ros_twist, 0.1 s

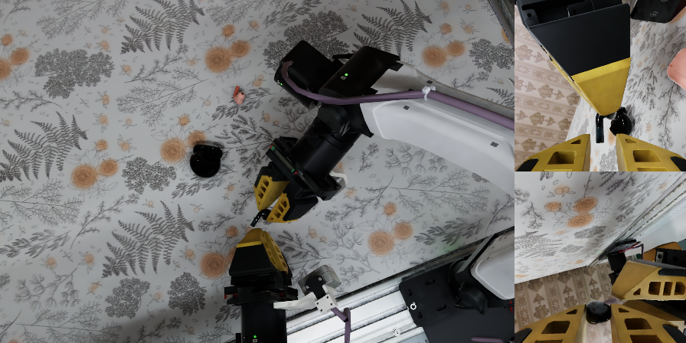R 199 -55 115, -39 74 -55, -92 -29 27, 15. L 168 -29 115, 93 -32 -18, -29 -35 -89, 16. Camera 133 -6 762, 18 -8 -98, -36 -93 1

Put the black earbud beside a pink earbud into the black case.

right_twist: {linear: {x: 0.096, y: -0.094, z: 0.060}, angular: {x: 0.00, y: -0.21, z: 0.16}}
right_gripper: {position: 0.010}
left_twist: {linear: {x: 0.005, y: 0.045, z: -0.013}, angular: {x: -0.45, y: 0.44, z: 0.11}}
left_gripper: {position: 0.015}
